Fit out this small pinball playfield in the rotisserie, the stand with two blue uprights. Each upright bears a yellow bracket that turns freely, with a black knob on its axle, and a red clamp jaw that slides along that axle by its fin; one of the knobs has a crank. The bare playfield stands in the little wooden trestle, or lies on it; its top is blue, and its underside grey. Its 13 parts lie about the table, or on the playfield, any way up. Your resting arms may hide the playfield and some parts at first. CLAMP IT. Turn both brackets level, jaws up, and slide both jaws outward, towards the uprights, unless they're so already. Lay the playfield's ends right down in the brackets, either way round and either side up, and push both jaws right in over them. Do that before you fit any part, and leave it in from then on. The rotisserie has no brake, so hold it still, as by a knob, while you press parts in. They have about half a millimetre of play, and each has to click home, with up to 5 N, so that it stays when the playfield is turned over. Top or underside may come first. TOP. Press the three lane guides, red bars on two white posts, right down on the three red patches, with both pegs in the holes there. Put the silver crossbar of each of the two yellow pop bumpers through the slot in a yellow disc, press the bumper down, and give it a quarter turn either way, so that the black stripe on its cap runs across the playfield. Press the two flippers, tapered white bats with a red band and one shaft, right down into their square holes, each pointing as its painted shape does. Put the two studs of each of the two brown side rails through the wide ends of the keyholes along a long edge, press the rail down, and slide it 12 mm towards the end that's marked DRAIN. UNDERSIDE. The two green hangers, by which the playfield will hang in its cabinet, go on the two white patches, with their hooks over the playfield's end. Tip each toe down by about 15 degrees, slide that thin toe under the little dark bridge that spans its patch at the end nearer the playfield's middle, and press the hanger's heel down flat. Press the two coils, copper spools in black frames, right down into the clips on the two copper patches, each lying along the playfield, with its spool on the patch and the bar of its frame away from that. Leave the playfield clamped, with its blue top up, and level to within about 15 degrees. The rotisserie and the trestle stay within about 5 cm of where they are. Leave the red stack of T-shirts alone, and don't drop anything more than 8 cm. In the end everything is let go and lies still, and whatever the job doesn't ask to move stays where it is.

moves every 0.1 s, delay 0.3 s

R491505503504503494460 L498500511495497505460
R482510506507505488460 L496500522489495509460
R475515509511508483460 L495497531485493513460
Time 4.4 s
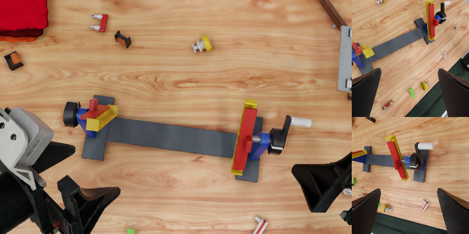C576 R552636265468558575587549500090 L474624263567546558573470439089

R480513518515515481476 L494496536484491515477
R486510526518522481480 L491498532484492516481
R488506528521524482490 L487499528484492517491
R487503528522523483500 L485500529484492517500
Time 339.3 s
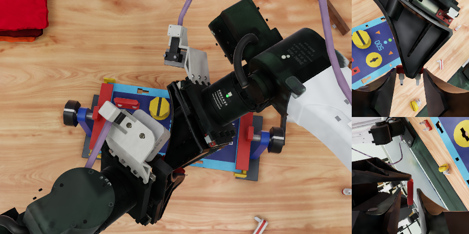C576 R496638266423553466548585523024 L499636265566550556574474437041

hold
R500500500500500499476
R500500499500500499476
R500500500500500499484
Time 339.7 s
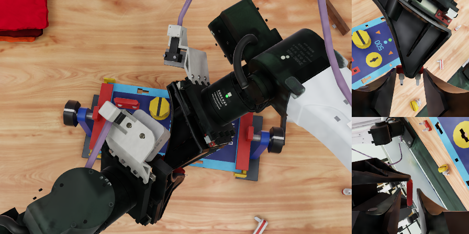C576 R496638266423553466548585523020 L499636265566550556574474437041

R500499499500499500492
R500499499500499500492
R500499499500499500492
hold
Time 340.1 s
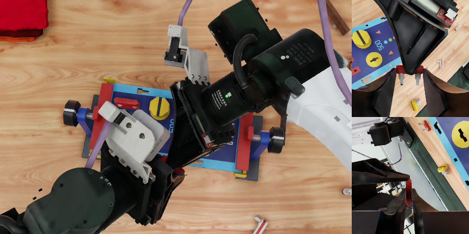C576 R496638266423554466549584523008 L499636265566550556574474438041

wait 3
L500499501500500500515
L500499501500500500515
L500500501500500500515
R499499502
R500500504
R500500504
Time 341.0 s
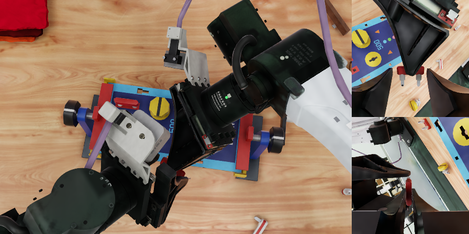C576 R496638265424554465549584523008 L499636265566550556574473438055

R500501503
R500501503 L492494494
R500501502 L484488487
R500501502 L476482480
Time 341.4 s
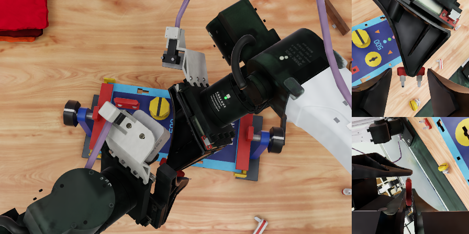C576 R496638265424554465549584524008 L498636264566550556574474438055

R499501501 L471478475
R499501501 L477485466494499501500
L484494459487497502500
L490499462485495502500
R496501504505498500492 L493501462482492502500
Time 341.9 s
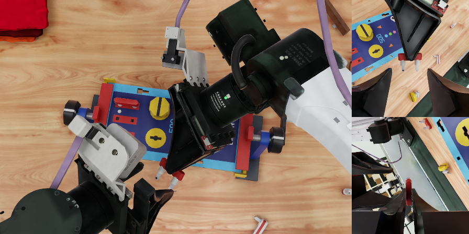C576 R496638265424554465549584524008 L491630256568549555572472436055

R492502506510495499492 L492501462481488501500
R491501507513494498492 L494499466483488500500
R491502507516492497492 L492498465483486500500
R492504505517491496492 L488498466483483501500
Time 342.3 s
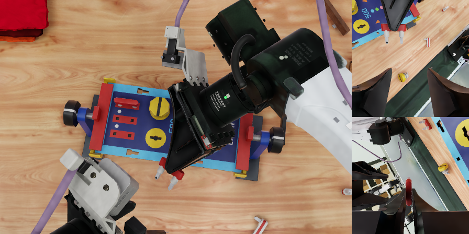C576 R496638267423554466548584526008 L491631243566558547573465441055

R493505505517491495492 L487497465484483502500
R494507505517491494492 L482494465486481501500
R495507504516491494492 L477494468487479501500
R495507504517491494492 L473492470489477501500
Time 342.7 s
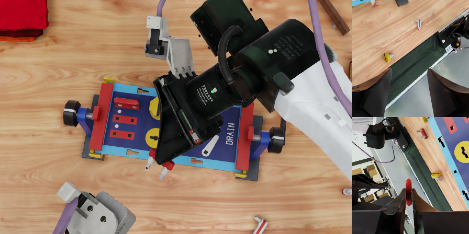C576 R491637270426560470545578544008 L490630227564566539576455454055

R498506502512494494492 L478493485493480501500
R497506504515493494492 L473495502495475502509
R495506507518491494492 L466496515496470503509
R491506509522489493492 L462501525495468507507
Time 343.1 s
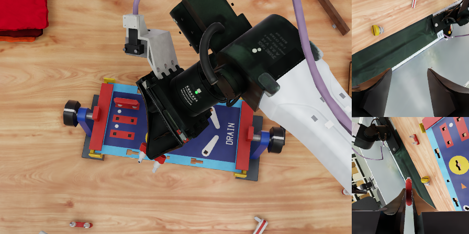C576 R488637271429565473543570557008 L486627214562570536579449465055

R489506510525487493492 L462504532494469509500
R490506510525487492492 L462510541494470512500
R492506512526488492492 L462513542492472514500
R492506513526488492492 L463513533489477513500
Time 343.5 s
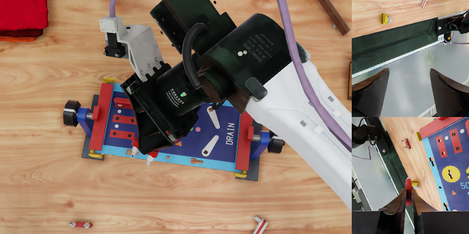C576 R484637273433572480538556574008 L477628219546576545587451494064

R493506514527488492492 L464514526486480512500
R491505515527488493492 L464513518485483510500
R490504516528488493492 L465513513483484508500
R489504518528488493492 L465512508482485505500
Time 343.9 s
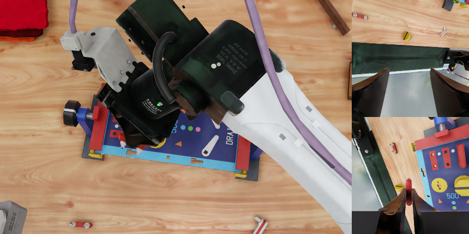C576 R480637275438577488531539587008 L468631231526584548588459523064

R487504520529488494492 L466512504482486503500
R488514519525490496492 L469511500482486501500
R491525518521492497492 L472511497481487499500
R495533515513496496492 L475510495482487496500
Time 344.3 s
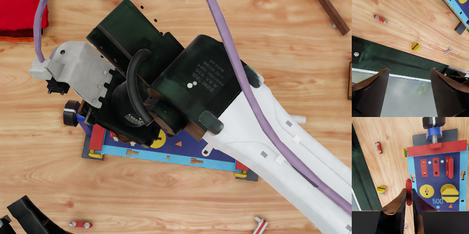C576 R476639277443582499519514597008 L458634239514591539578466552064

R499533512507498494492 L477508495483486493500
R497515510506499497492 L481505494486487490500
R496510508505499498492 L485503494488487488500
R498507505505499498492 L488500497490487486500
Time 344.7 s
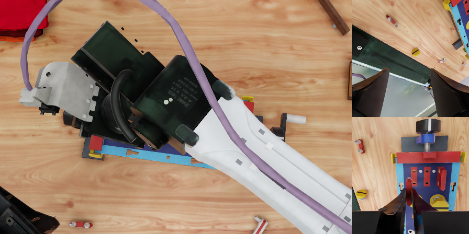C576 R475647280446584503514505599008 L450635242512595530562469572064

R499503504505500499492 L490499499491487484500
R499501504504500499492 L493497506491488482500
R499502503504500499492 L496496512491489480500
R500502502503500499492 L501497522488494479500
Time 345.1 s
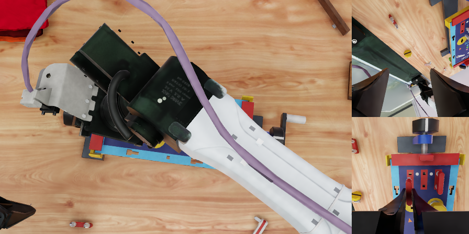C576 R474649281447585504514504599008 L443634245519594530539465585064

R500502501 L505497532487497479500
R502502500 L508496529489500482500
R502501500 L509496534491501483500
R502499499 L509498537493501485500
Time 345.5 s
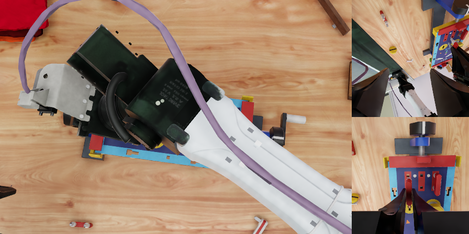C576 R474650282447585506513501599008 L441635252532593521522471593064

R501497500 L509499541493501485500
R501497499 L509506545491501485500
R501496499 L509511544490500485500
R500496499 L510513543490500485500
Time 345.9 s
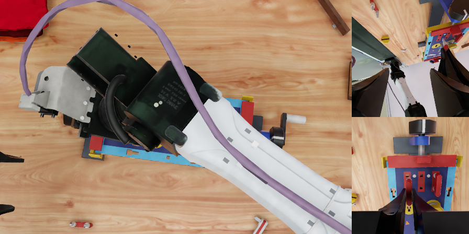C576 R474651282448585506514501599008 L442637264544589510519480596064

R500495500 L509507530493500488500
R500495500 L510509529493499488500
R500495500 L511513528492499488500
R500495500 L512517530490499487500
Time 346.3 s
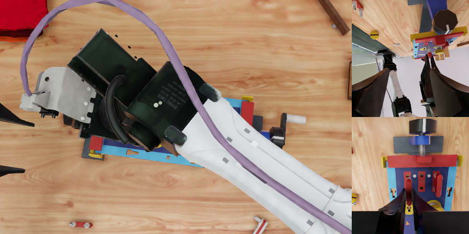C576 R474651281448585506514501599008 L443644276553585501517488598064

R500495500 L510516526491498489500
R500495500 L510514521492498490500
R500496500 L510508517493497491500
R500497500 L510507516494497492500
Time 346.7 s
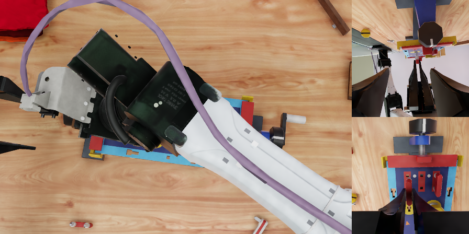C576 R474651281448585506514501599008 L444651283560580495516494599064

L509508513493498492500
L508506510493498493500
L507503509494498493500
L507501508495498494500
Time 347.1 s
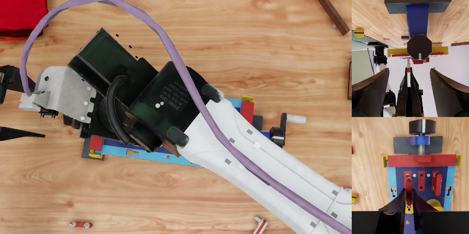C576 R474650281448585507514500599008 L445656288564577492515498599064

L507501506495498494500
L507501506494498494500
L507501506494498494500
L506500505494498495500
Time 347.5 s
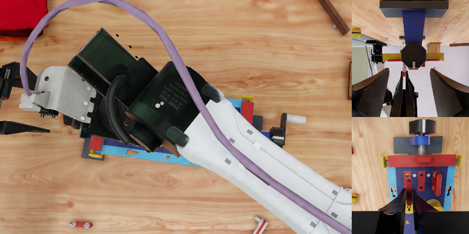C576 R474650281448585507514500599008 L446658290566575491514500599064

L506497503495498496500
L506495501496498496500
L506494501496498496500
L505494501496498496500
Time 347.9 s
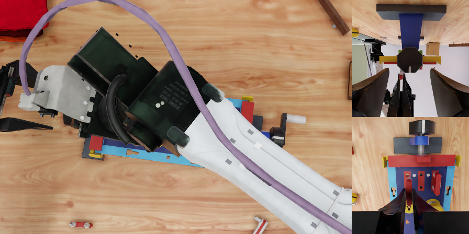C576 R474650281448585507514500599008 L446660292567574490514501599064

L505494500496498496500
L505494499496499497500
L504496497496499497500
L502497497496500498500
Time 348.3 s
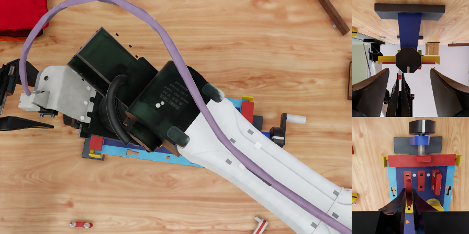C576 R474650281448585507514500599008 L447660293568573490513501599064

L501499497497500499500
L500500498
L499500498
hold
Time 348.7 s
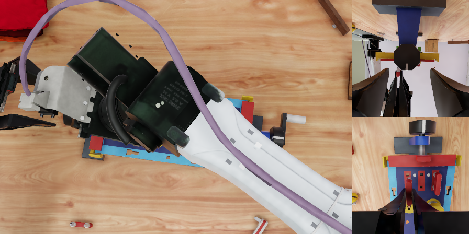C576 R474650281447585507513501599008 L448659292570571489513504599064

hold
hold
hold
R500502499 L505506498
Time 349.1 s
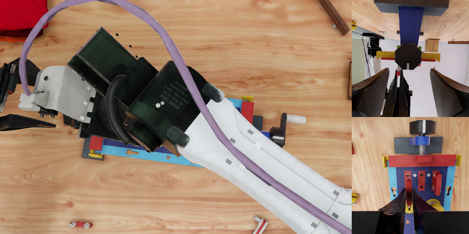C576 R474650281447585507513501599008 L448659292570571488513505599064

R499504499 L509510497
R499504499499499499492 L511514497
R499505499 L511513498
R499506499 L509511501
R500508499 L507509502502499500500
R500509499 L507509501
R500510499 L508508501
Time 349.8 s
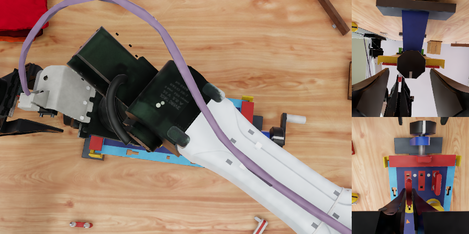C576 R474649281447585506513501599008 L451662290569571486514506599064

R500511498 L508509500
R500511498 L507508501
R500511498 L505506501
R500511498 L503504502
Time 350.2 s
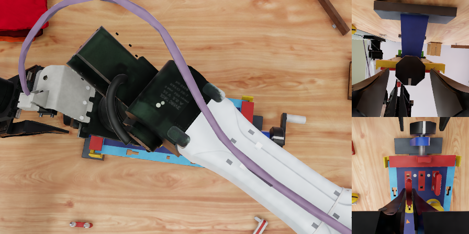C576 R474649281447585506513501599008 L453664290569571485514507599064

R500511498 L502502502
R500511498 L502502501
R500510499 L502502501
R499506499 L502502501
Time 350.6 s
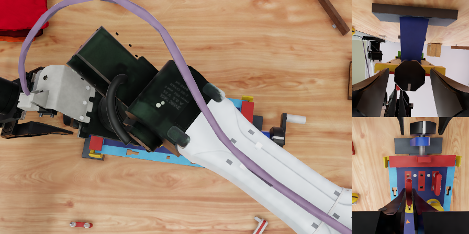C576 R474650281447585506513501599008 L454665290569571486514506599064

R498503500
R498503500
R499503500
R499503500 L500498500
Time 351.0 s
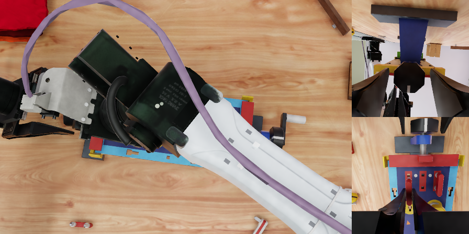C576 R474651281448585506513501599008 L454666290569571486513506599064

R500503500 L500498500
R500503500 L500498499
R500503500 L500497500
R500503500 L500497500
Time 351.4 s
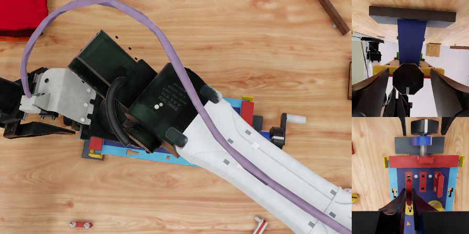C576 R474651281448585506513501599008 L454666291570571487513505599064

R500503500 L500497500
hold
hold
hold
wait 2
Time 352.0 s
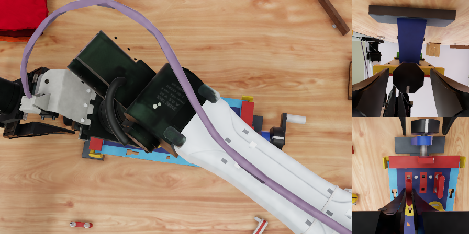C576 R474652281448585505513501599008 L454666291570571488513505599064

L500500500500500500460
L500500500500500500460
L500500500500500500460
L500500501500500500460
L500500501500500500460
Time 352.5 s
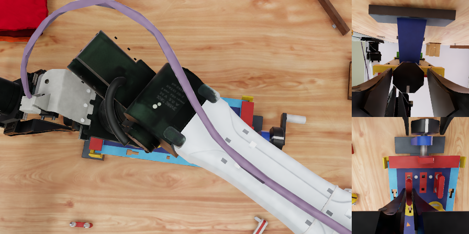C576 R474652281448585505513501599008 L454666290569571487513505599044

L500500500500500500460
R500501500499500499492
R500503500
R500504500
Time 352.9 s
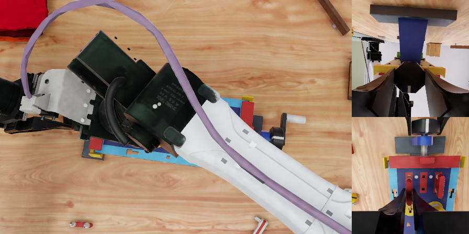C576 R474652281448585505513502599008 L454666290569571487513505599044

R500504500
R500503500499500499492
R500504500
R500506500499500498492
R500507500
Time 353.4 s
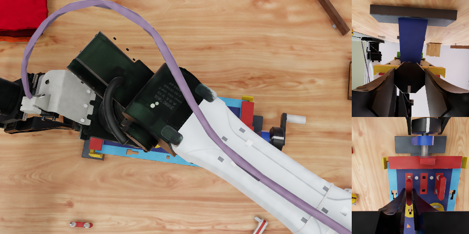C576 R474653281449586505513502599008 L454666290569571487513505599044

R500507500
R500507501
R500507500
R500507501
R500507501
R500507501
R501506500
R501502500
R501496500
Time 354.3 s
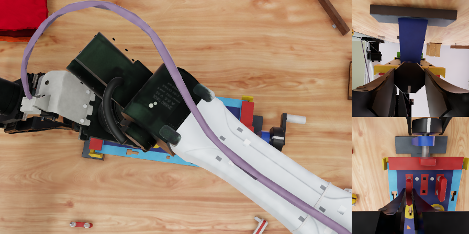C576 R474656281450586504513503599009 L454666290569571487513505599044

R501496500
R501496500
R501496500
R501496500
R501496500
R501496500
R501496500
R501496500
R502499500499500499492
R503501499
R504504498499501498492
R505506498498501497492
R505509497498501497492
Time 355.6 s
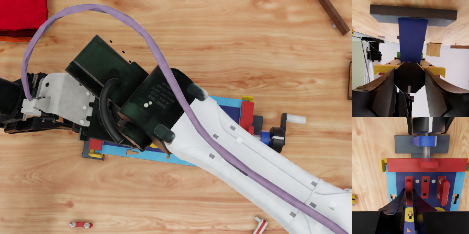C576 R474656281451587504513503599009 L454666290569571487513505599044

R506511497498501496492
R507514496497501496492
R508516496497501495492
R508516496497501495492
R508516496497501495492
R508516496497501495492
R508516496496501495492
R508516496496501495492
R508516496496501495492
